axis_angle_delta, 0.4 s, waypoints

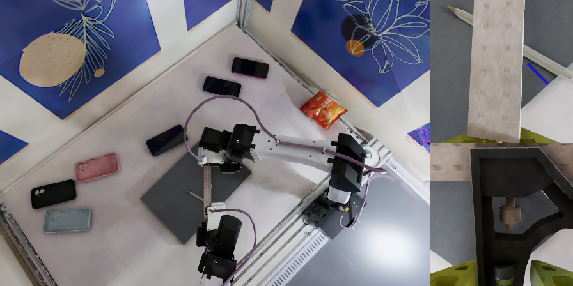R 327 -113 101, 9 6 -99, 76 -65 2, 28. L 226 62 66, 53 -15 -83, -59 -77 -24, 0. Camera 195 58 999, 22 -20 -96, -66 -75 0

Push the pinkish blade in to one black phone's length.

right position: -0.3 0.4 0.0; rotation: 0.61 0.68 0.41 1.7; gripper: 0.0
left position: 1.3 -0.7 0.3; rotation: -0.77 -0.40 0.49 1.0
